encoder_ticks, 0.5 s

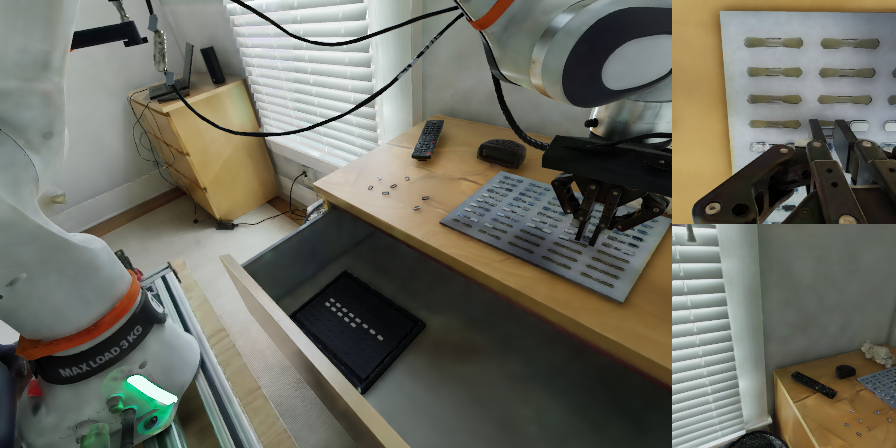R joints -20 40 -6 -95 5 135 -33, 620 -293 29, 0 0 -100, -7 100 0, 14. Camera 121 -403 407, 40 69 -60, 79 -60 -16
1818,2506,1983,971,2104,3586,1673,14

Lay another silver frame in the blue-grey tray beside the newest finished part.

1818,2505,1984,964,2103,3590,1677,4
